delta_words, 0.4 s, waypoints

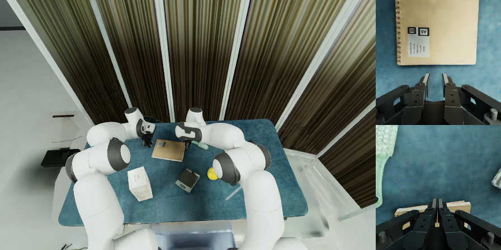R -20 1055 668, -18 97 -18, -15 -21 -97, 1. L -274 1055 709, 17 98 -4, -16 -1 -99, 20. Camera 1099, -1 77 64, 100 1 0

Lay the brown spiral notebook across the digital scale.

R right 1 up 2 near 2 tipaway 0 close 1 L right 1 near 2 tipaway 0
